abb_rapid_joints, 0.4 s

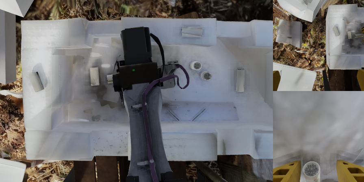R joints 7 132 84 -45 -11 89, 384 -67 16, -8 19 -98, -99 -14 5, 39. L joints 14 77 98 -83 5 12, 275 200 389, 48 2 -88, 1 -100 -1, 93. Camera 442 -113 869, -10 3 -99, 0 -100 -3
T_ROB_R: MoveAbsJ [7.0,131.9,83.5,-44.9,-11.4,89.1], vmax, fine, tool0;
T_ROB_R: g_MoveTo 39.3;
T_ROB_L: MoveAbsJ [13.7,77.3,98.5,-83.1,5.4,11.8], vmax, fine, tool0;
T_ROB_L: g_MoveTo 93.0;

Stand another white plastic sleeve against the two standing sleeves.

T_ROB_R: MoveAbsJ [7.2,131.3,82.4,-41.7,-15.1,87.1], vmax, fine, tool0;
T_ROB_R: g_MoveTo 39.8;
